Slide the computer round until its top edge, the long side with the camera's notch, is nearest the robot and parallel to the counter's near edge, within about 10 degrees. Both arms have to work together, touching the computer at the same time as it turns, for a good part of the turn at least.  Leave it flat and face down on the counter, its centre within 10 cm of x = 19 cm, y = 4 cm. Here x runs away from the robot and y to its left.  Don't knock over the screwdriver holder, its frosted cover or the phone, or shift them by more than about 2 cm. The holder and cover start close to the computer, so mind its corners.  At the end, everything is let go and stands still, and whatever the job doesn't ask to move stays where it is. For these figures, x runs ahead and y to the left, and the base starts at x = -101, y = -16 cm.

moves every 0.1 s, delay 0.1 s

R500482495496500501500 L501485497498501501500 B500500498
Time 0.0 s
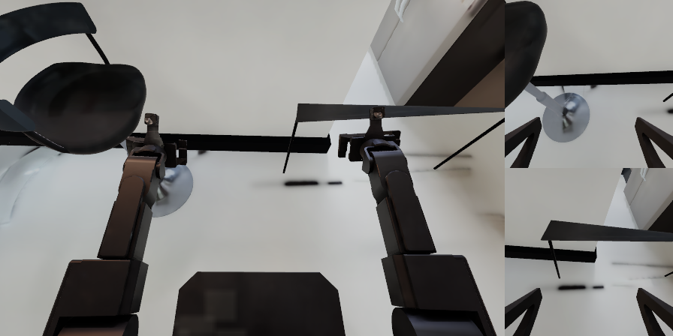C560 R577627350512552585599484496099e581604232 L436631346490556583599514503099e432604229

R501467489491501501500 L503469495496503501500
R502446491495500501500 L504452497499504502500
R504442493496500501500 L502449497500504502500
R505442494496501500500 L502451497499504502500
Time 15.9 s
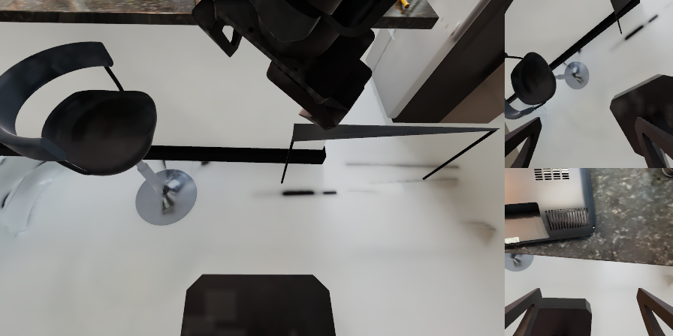C560 R548546398507591540599490506099e569490306 L505541300487588545578537450099e456462293

B521498503
B521498502
B521498502
B520498502
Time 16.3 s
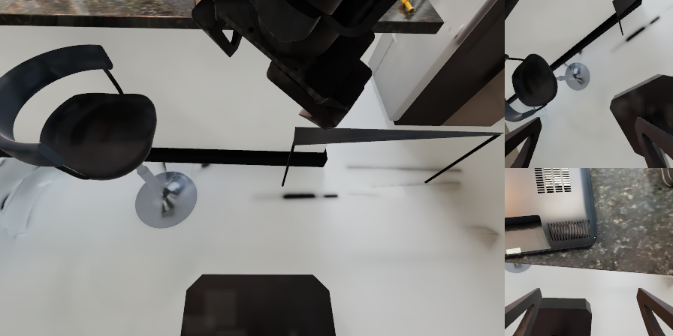C560 R546549403507591541599490506099e568493310 L504544304487588545578537450099e455465298

B520498503
B520498503
B520498502
B521498502
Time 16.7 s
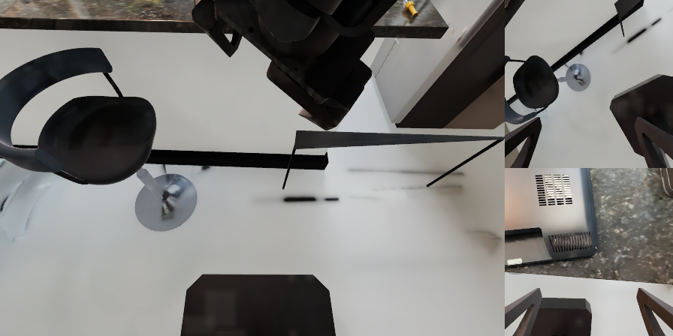C560 R545547404506591541599490508099e568491311 L505542304486588545579537451099e456463297

B521498502
B521498503
B521498503
B521497503
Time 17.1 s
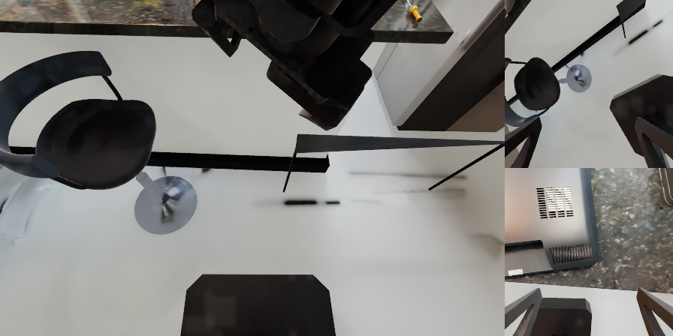C559 R544547406506591541599490508099e567491313 L504542306486588545579537451099e455463299

B520497503
B520497502
B520498502
B520498502
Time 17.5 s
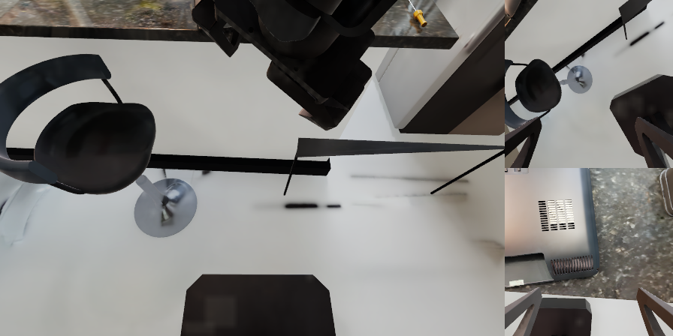C560 R546548405506591541599490507099e568492312 L505543305486588545579537451099e456464298

B521498502
B521498503
B521498503
B521498503
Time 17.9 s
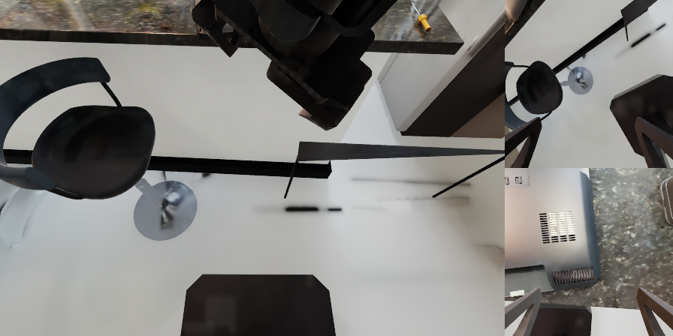C560 R540547401506591541599490507099e563492309 L499543302486588545579537451099e450464295

B521498502
B520498502
B520498502
B520498502
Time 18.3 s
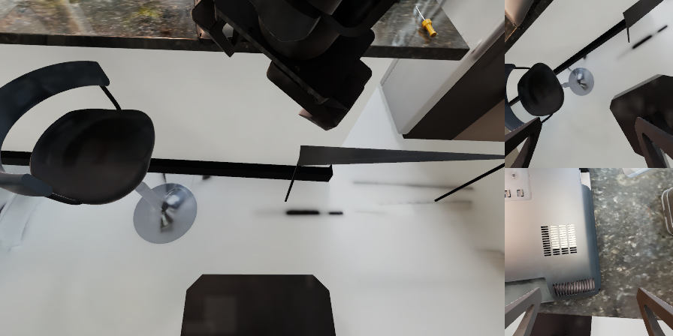C561 R545550403506591541599490507099e567494310 L503545304487588545579537451099e454466297

B520498503
B521498503
B521497503
B521497503
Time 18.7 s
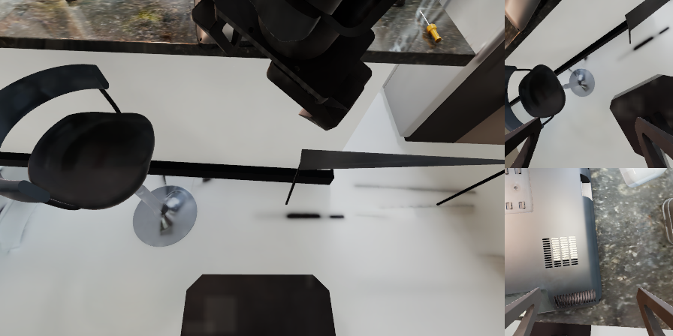C560 R546548403506591541599490507099e569492311 L506544304486588545579537451099e457465297

B521497502
B521498502
B520498502
B520498502
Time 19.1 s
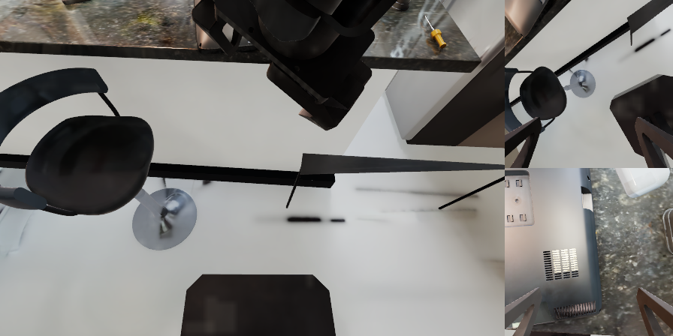C560 R547548403506591541599490507099e569493310 L506544304487588545579537451099e457465297

B520498503
B520498503
B521498502
B521498502
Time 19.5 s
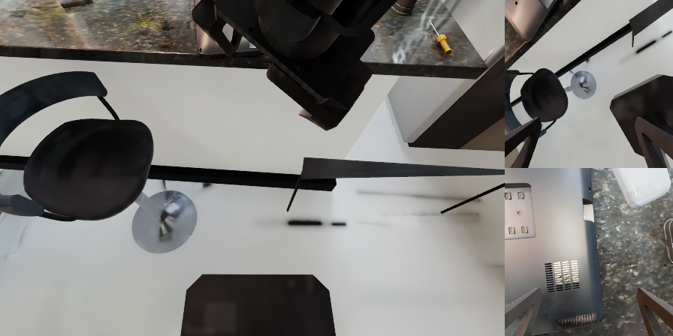C560 R546548403506591541599490506099e568493311 L504544304487588545579537450099e455465298

B521498503
B521498503
B521498503
B520498502
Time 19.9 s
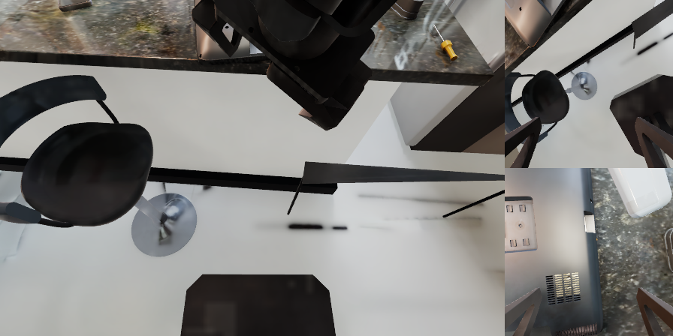C559 R547548403506591541599490508099e570492311 L507543304486588545579537452099e458464297

B520497502
B520497502
B520497503
B521498503
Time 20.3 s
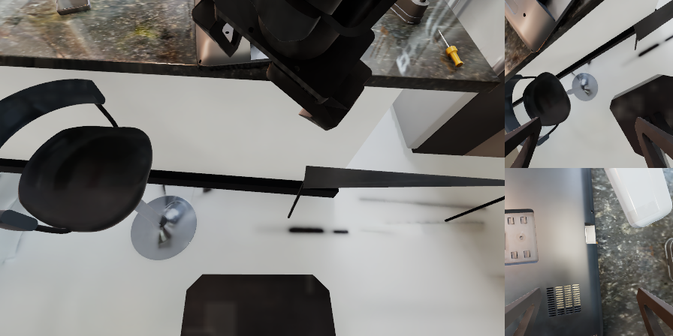C560 R546548403506591541599490507099e568492310 L505543304487588545579537451099e456464297

B521498502
B521498502
B521498502
B521498503
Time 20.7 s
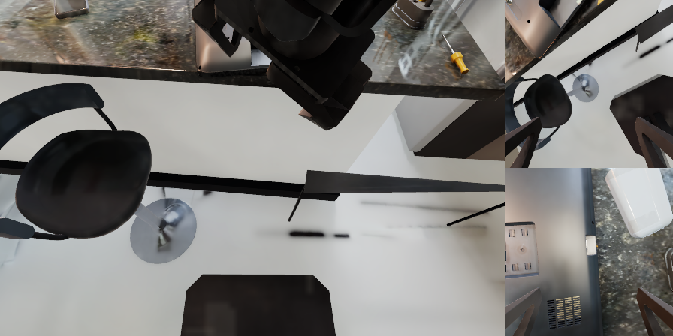C560 R544553406506591541599490507099e565497313 L502548307487588545579537451099e453469300

B520498503
B520498503
B520498503
B520498502
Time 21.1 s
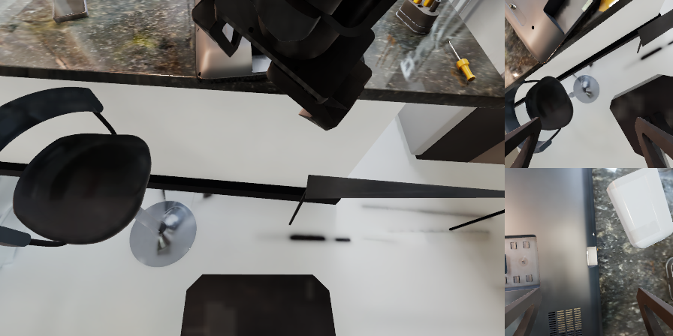C560 R547547400507591540599490506099e568491307 L505542301487588545578537450099e456463295

B521498502
B521498502
B521498503
B521498503
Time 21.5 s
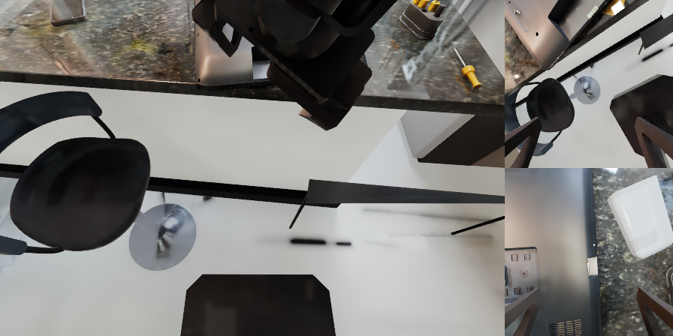C560 R546546401507591541599490506099e567490309 L504541302487588545578537450099e455462296

B521498503
B520498502
B520498502
B520498502
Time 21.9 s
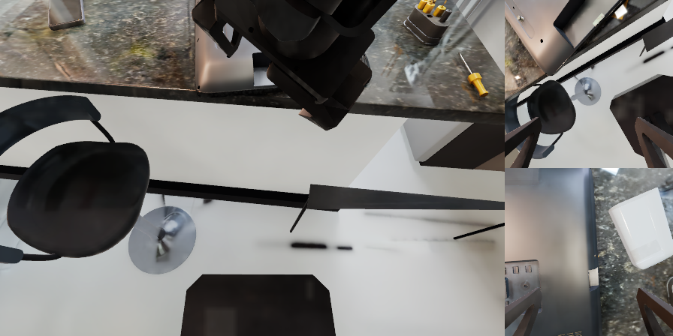C560 R547548404506591541599490507099e569492311 L505544304487588545579537451099e456465298

B520499503
B521499503
B521499503
B521499502
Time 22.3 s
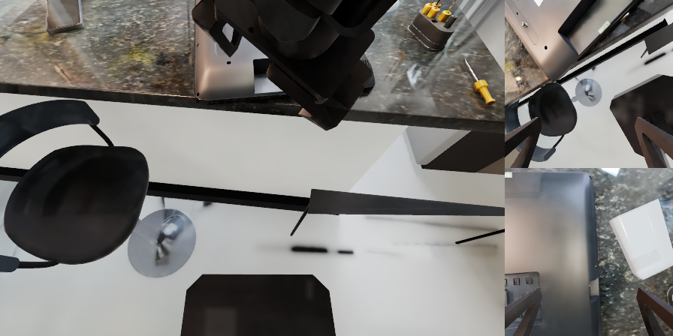C561 R545545401507591541599490506099e567489308 L503540302487588545578537450099e454461295

B521499502
B521499502
B520499502
B520499503
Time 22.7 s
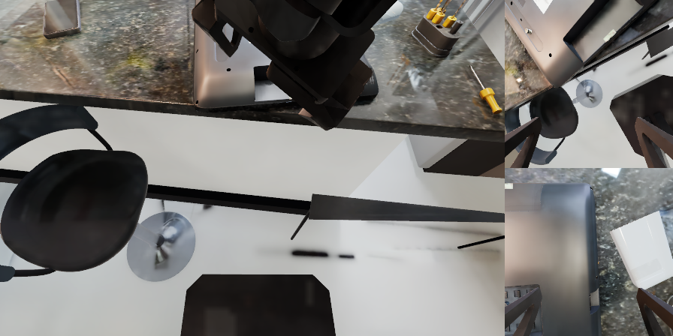C560 R547543405507591540599490505099e567487312 L504539306487588545578537450099e455460300

B520499503
B520499503
B521499502
B521500502
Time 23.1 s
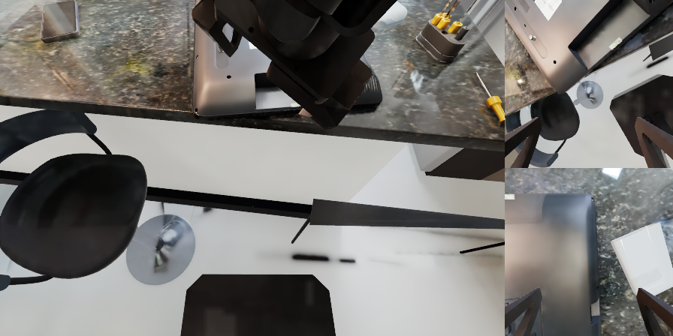C560 R546547404507591541599490506099e567491311 L504543305487588545578537450099e455464299

B521500502
B521500502
B521500503
B521500503
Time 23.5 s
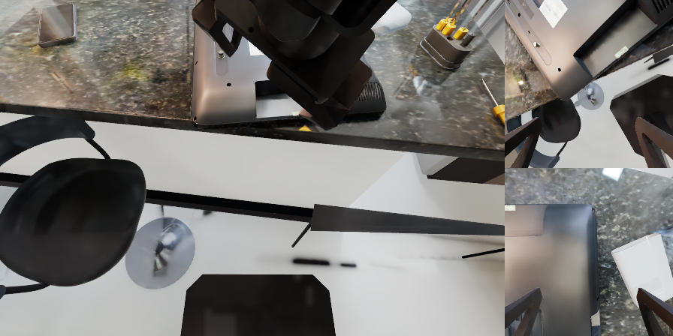C560 R544547400507591540599490505099e564491307 L501542302487588545578537450099e452463296

B521499503
B521499502
B521499502
B520500503
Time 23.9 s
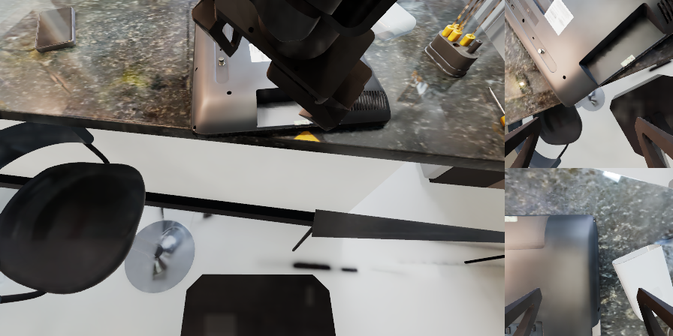C560 R547547403507591541599490506099e568491310 L505542304487588545578537450099e456463297

B520500502
B520500502
B520500503
B521499503
